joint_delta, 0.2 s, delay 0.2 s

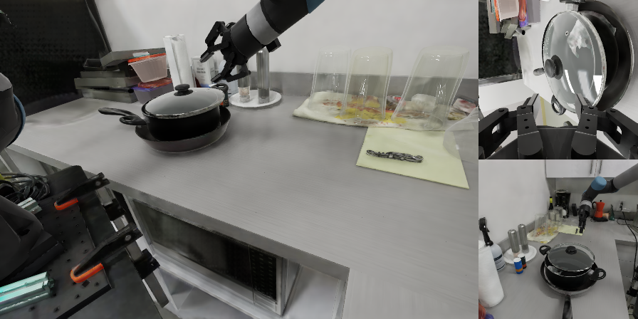R joints -223 -66 93 -69 -52 -57, 517 -97 230, -1 85 -52, -8 -52 -85, 46. Camera 0 -468 350, 72 44 -54, 47 -88 -9

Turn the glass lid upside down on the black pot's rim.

R443674466659579260499
